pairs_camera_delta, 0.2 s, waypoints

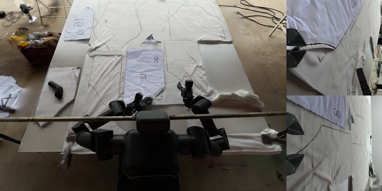R 325 -98 1314, -1 -52 85, 100 -2 0, 43. L 60 33 1304, 60 -27 75, 72 59 -36, 9. Camera 1166, 0 -51 -86

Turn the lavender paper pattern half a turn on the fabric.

R: position x=+0 y=+0 z=+0 rotation rx=+0.0 ry=+0.0 rz=-0.1 grip=+1 | L: position x=-33 y=-7 z=-6 rotation rx=+1.0 ry=+4.2 rz=+6.3 grip=-9
